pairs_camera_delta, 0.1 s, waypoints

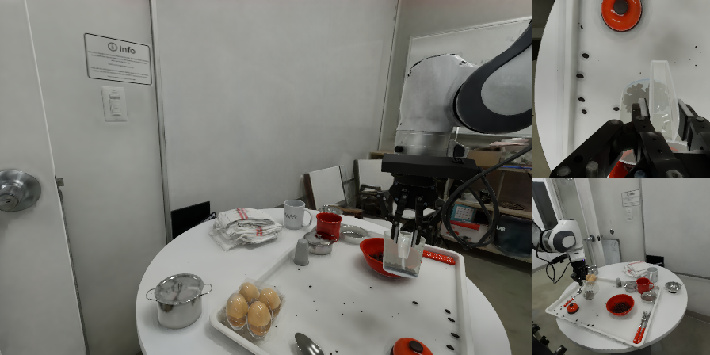R 283 124 528, -5 98 18, -88 -13 45, 25. Camera 437, 3 -97 -25

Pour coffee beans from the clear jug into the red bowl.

position x=+8 y=-26 z=+69 rotation rx=-22.6 ry=+4.5 rz=+16.7 grip=-24
